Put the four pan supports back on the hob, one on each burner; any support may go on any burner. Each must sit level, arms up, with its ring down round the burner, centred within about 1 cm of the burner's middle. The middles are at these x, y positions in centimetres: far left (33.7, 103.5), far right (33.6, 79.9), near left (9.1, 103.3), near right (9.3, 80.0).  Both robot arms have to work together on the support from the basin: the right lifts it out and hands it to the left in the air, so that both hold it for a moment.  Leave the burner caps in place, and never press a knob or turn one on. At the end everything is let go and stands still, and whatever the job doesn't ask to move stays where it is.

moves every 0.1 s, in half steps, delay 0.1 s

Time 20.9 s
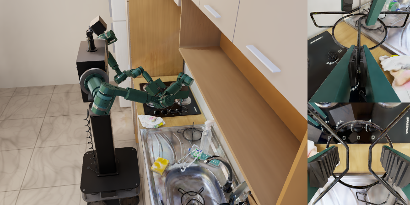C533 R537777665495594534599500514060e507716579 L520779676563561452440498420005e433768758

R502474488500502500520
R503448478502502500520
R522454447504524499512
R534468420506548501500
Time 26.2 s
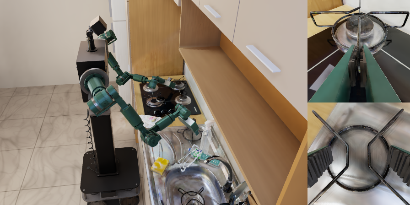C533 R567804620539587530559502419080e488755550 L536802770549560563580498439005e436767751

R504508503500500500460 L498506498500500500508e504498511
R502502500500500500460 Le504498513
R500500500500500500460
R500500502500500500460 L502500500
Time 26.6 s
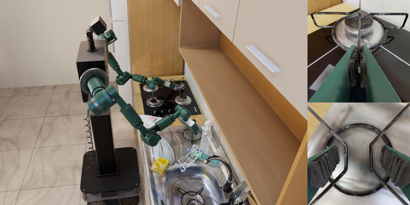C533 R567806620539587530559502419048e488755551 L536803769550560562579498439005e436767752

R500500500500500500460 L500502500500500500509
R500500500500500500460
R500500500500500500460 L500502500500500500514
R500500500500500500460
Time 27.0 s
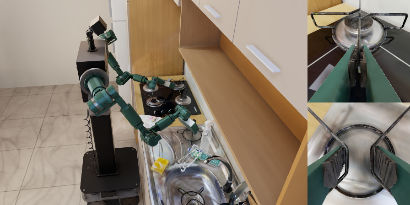C533 R567806620539587530559501419042e488755551 L536803769550560562579497439012e436767752

L500502500500500500496
L500502500500500500489
L500502500500500500524
L500502500500500500528
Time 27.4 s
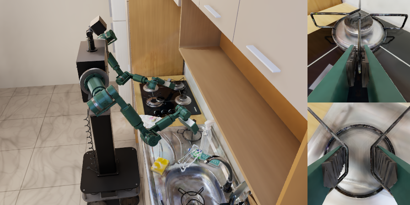C533 R567806620539587530559501419042e488755551 L536803769550560562579497439017e436767752

L500502500500500500520
L500500500500500500508
hold
hold
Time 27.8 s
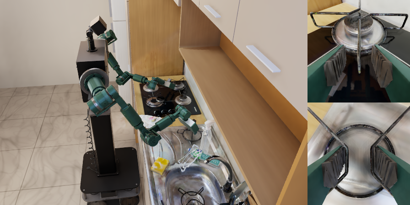C533 R567806620539587530559501419042e488755551 L536803769550560562579497439037e436767751

R500482500 L490478488
R500462500 L480456475
R500436502 L472438447498510500500
R500416502 L465426426498522500500
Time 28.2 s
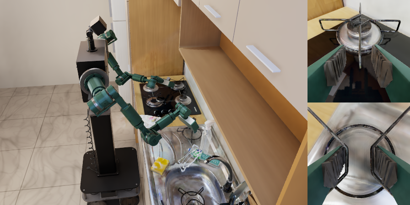C533 R566799620539587530559501419042e490753552 L532794763552560561577497437037e434768750

R489412521500486500490 L466442406500540502508
R478418539500472500490 L469460394500554502508
R465442557500462500490 L470470392498558502500
R457466568500454498490 L473472397500558502500
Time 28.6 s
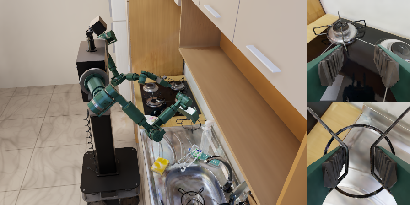C533 R562783628533587536573501431042e495747554 L526783742569561538550498413044e426770750

R453482574500452500490 L473474395500560502500e479506533
R455490572498454500490 L475474395500560502500e489504533
R453490574498452500490 L475472395500560502500
R452488576500452500490 L473472395500560502500
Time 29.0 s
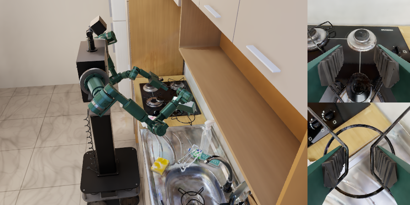C533 R552781643518588544593500462042e499742560 L520777719578562504506498400044e423771756

R453490574500454500490 L473474397502560502500
R453488574500454500490 L473470395502562502500
R456492566500456500490 L475472397500558502500
R458488566500458500490 L475470399500556502500e539486496
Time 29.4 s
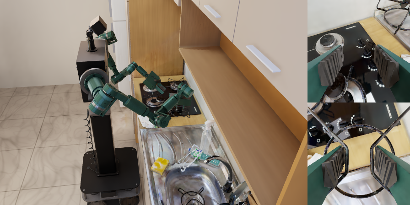C533 R542779658502588547600500497042e501735570 L514772696571564469461499408044e428770759

R468490550500470500490 L481476424500544500500e532488491
R479492535500480500490 L486482443500532500500
R489498517500490500490 L494492473500516500500
R497496506 L501496494
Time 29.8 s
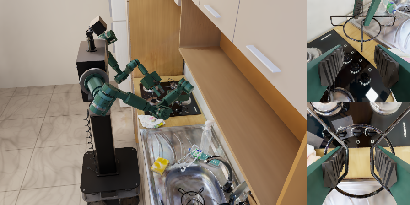C533 R537778666494589546599500513041e501730577 L511768683561563453439499420044e434768759

hold
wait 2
L514516486
L530532472
L531534470
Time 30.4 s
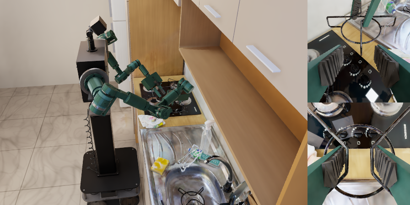C533 R537778666494588546599500513041e501730577 L514772681561564453440499420044e435767759

L528530474502502500500
L525524480
L523522483
L512512490500500500460
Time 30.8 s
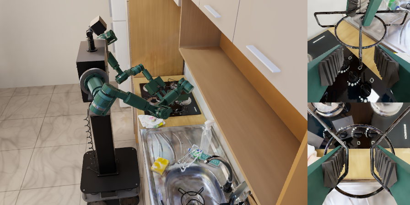C533 R537778666494588546599500513041e501730577 L520777677561564453439500421044e436767757

L503502496500500500460
L500498500500500498465
L500498500500500498476
L500500500500500500488
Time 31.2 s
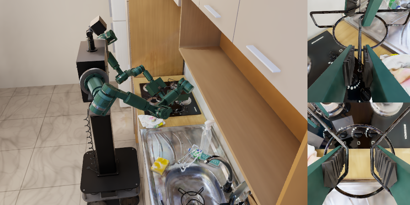C533 R537778666494588546599500513041e501730577 L520778676561564453440499420005e436767756

L500500500500502500495
L500500500500500498495
L500500500500500498495
hold
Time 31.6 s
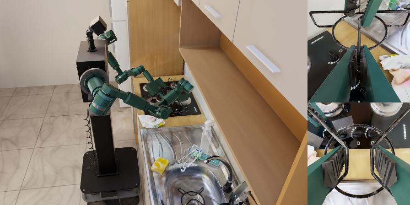C533 R537778666494588546599500513041e501730577 L520778676561564453440499420005e436767756

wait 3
R500500500500500500519
R500500500500500500519
R500500502500500500516
R500500500500500500505
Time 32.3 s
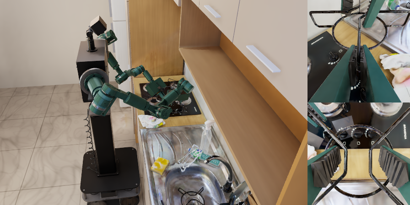C533 R537778666494588546599500513060e501730577 L520778676561564453439500421005e436767756

hold
hold
hold
R502474486500500500520
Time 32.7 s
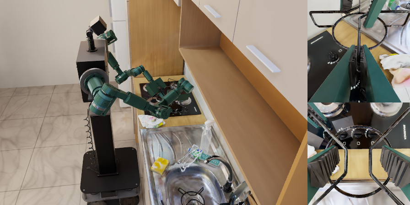C533 R537778666494588546599500513060e502730576 L520778676561564453439500421005e436767756

R504448470500500500520
R502444432496508499476
R497450398492516499465
R490474377490522499473 L508502527
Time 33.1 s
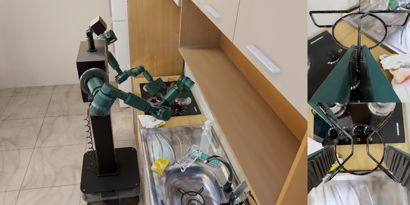C533 R537766653497590544600500507059e504731568 L520778676561564453439500421005e436767758

R485496370490526499485 L518504555500498502495
R484508366488528500495 L531506592500494502495
R486506366488528500500 L538506613500494500495
R484506366488528502500 L540508625500494500495
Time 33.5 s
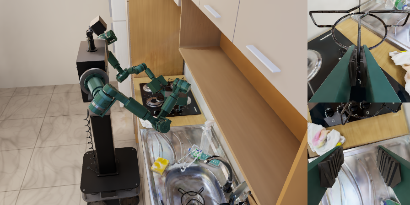C533 R533765625505593537599500486046e504737549 L526779693562564455441499419005e435766768

R483506368488528502500 L538508623500494500495
R483504368488526502500 L540508625500492500495
R483504368487526504500 L540510623500494500495
R483504368489528504500 L538518623500496500495
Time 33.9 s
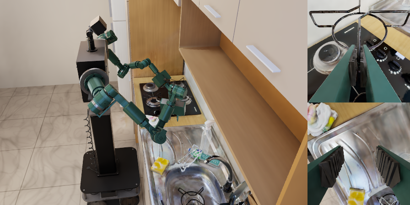C533 R529766597510596527594500466045e501740531 L534781719564564457445499417005e433763785

R483504370489528504500 L536524623500496502495
R482504366487528504500 L528536595e480488541
R482504366489528504500 L518544567e479498521
R481504368489528506500 L504548527
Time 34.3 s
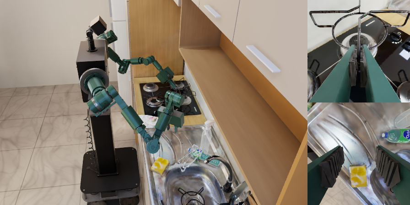C533 R526767569511598518585500447045e495739511 L540788739564564458446498416005e430760795

R481504368489528506500 L497548504
R481504368491528507500e449472397 L497528495
R482506366491528509500e442470402 L496508497
R479514367491526509500
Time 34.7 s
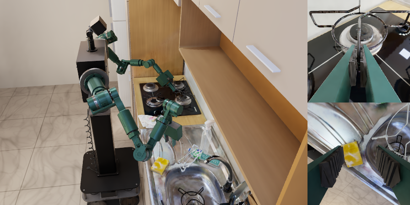C533 R522767541509599509572500430045e484736492 L540794740564564458446498416005e427761795

R481516368493524507500
R483528370493522507500
R488536377495520507500
R493554382497516504500
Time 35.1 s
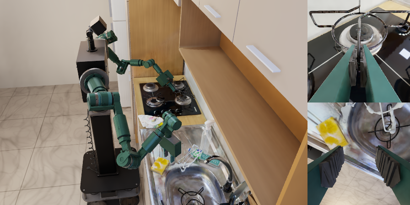C533 R519772514505600503560500420045e470736481 L540794740564564458446498416005e427761795

R498570391500512500500
R512582405502502498500
R526588421503492496500
R534590436503488494500
